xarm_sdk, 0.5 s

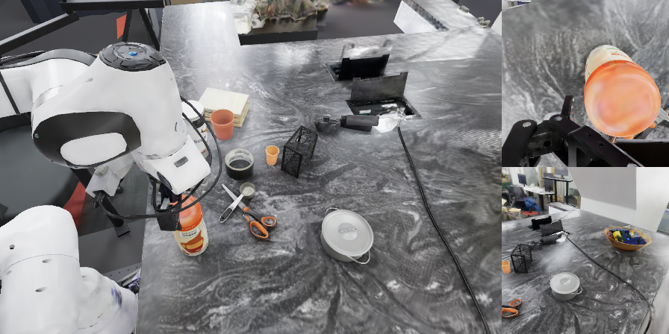R 249 55 173, -2 0 -100, 37 93 -1, 89. Camera 284 -285 697, 21 59 -78, 94 -33 0
arm.set_servo_cartesian([249.4, 55.2, 173.2, -179.6, -1.1, 158.0])
arm.set_gripper_position(850)

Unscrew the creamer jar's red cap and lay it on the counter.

arm.set_servo_cartesian([252.8, 56.6, 166.2, -180.1, 0.2, 158.3])
